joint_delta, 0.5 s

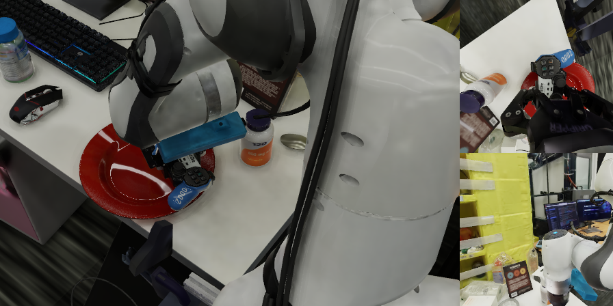R joints 35 14 22 -143 -8 155 4, 246 397 73, -2 -1 -100, -85 52 1, 58. Camera -229 -17 875, 53 35 -77, 56 -83 1

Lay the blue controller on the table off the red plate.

R505421471383544564700459
